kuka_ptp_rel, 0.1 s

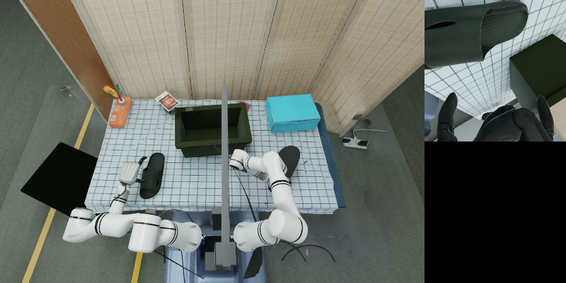R joints 78 -105 26 -56 79 112 -1, 295 -333 74, 58 -33 -75, -46 -89 4, 86, tips -29 77 135, -38 147 143, -34 80 86, -46 80 70, -60 81 55. L joints -8 -73 0 -82 93 86 5, 328 365 150, 32 -69 -65, 87 -6 49, 102, tips 38 66 139, 46 158 140, 45 79 82, 56 80 65, 68 77 50. Camera -99 15 1277, 46 0 -89, -1 -100 -1

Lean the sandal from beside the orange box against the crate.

R: PTP_REL {A1 -1.15, A2 2.26, A3 0.14, A4 -5.36, A5 -0.67, A6 -0.89, A7 1.61}
R: GRIP(40.9)
L: PTP_REL {A1 -0.98, A2 2.14, A3 -0.17, A4 -4.56, A5 -2.36, A6 -2.67, A7 1.28}
